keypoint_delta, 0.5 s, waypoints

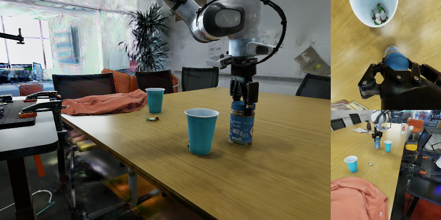R 242 163 666, 5 100 0, -10 0 100, 74. Camera 267, 0 23 97, 100 0 0

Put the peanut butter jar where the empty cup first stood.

R500460499495500540503500459
